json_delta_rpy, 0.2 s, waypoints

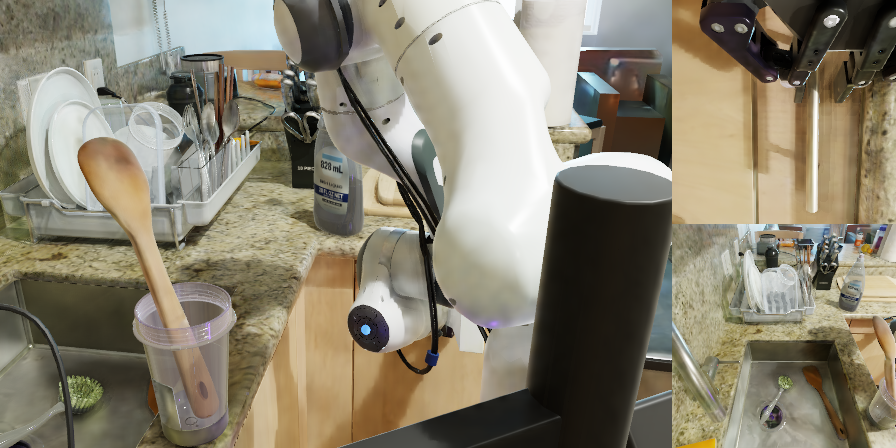R 475 -292 75, 45 -86 -26, 24 -16 96, 33. Camera -348 383 644, 83 -41 -39, -44 -90 0

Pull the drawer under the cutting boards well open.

{"arm": {"position": {"x": 5.6, "y": -11.5, "z": -7.3}, "rotation": {"roll": 0.3, "pitch": 0.4, "yaw": -0.5}, "grip": 0.34}}
